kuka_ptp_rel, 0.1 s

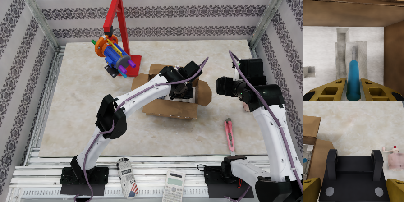R joints 6 62 73 -61 6 7, 280 -291 274, 65 -4 -76, -6 -100 0, 72. L joints -52 131 127 -62 -6 -46, 325 -125 138, 32 -25 -91, -17 -96 21, 13. Camera -169 3 956, 49 2 -87, 0 -100 -2

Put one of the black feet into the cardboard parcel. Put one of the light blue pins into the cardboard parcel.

R: GRIP(67.9)
L: PTP_REL {A1 -0.05, A2 0.09, A3 0.00, A4 -0.03, A5 -0.06, A6 -0.04}
L: GRIP(23.8)
